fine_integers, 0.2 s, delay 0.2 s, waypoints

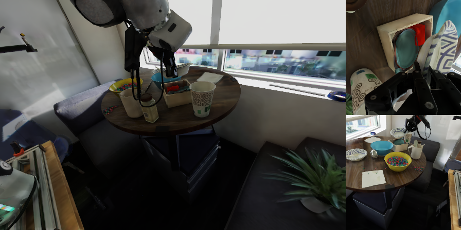R 609 -197 145, 51 27 -81, 58 59 56, 14. Camera 278 -525 301, 53 59 -60, 68 -72 -11
60913,-19718,14547,10787,24491,6767,1402

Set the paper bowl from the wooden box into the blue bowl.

64197,-13494,13191,10762,24522,6531,1375
